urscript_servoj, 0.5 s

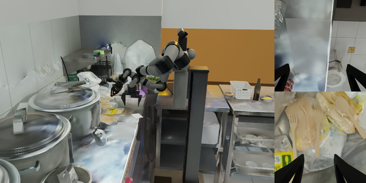R joints 4 -11 -3 -117 0 83 15, 528 -134 106, 55 -4 -84, -8 -100 0, 46. L joints -54 74 -74 -141 -7 58 -58, 307 196 168, 1 2 -100, -100 -4 -1, 89. Camera 19 1730 833, 15 -93 -34, -99 -16 0
servoj([0.0643, -0.1983, -0.0545, -2.0400, 0.0081, 1.4551, 0.2571]) # right
rq_move(126) # right
servoj([-0.9454, 1.2866, -1.2882, -2.4625, -0.1188, 1.0176, -1.0053]) # left
rq_move(1) # left

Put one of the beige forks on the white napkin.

servoj([0.0967, -0.2610, -0.0582, -2.0237, -0.1524, 1.4337, 0.1674]) # right
rq_move(125) # right
rq_move(2) # left
